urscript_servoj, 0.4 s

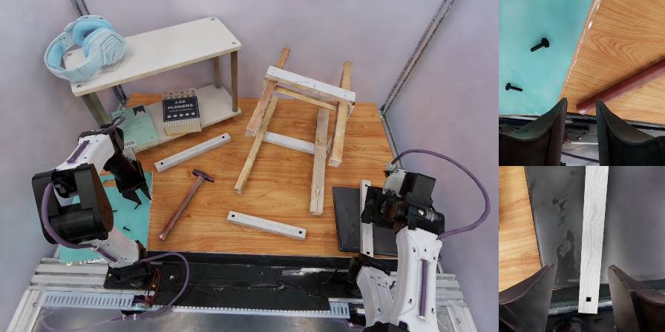R joints -21 39 40 -56 -7 -9, 164 -354 126, 56 -9 -82, -16 -99 0, 56. L joints 17 88 60 -62 9 -11, 221 338 76, 3 -14 -99, 47 -87 14, 24. Camera -173 15 846, 57 -1 -82, 3 -100 3
servoj([-0.3646, 0.6890, 0.6918, -0.9762, -0.1222, -0.1649]) # right
rq_move(98) # right
servoj([0.2949, 1.5405, 1.0435, -1.0770, 0.1491, -0.1924]) # left
rq_move(187) # left

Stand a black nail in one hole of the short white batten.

rq_move(100) # right
servoj([0.6354, 1.5546, 0.9429, -1.1020, 0.0932, -0.3772]) # left
rq_move(188) # left
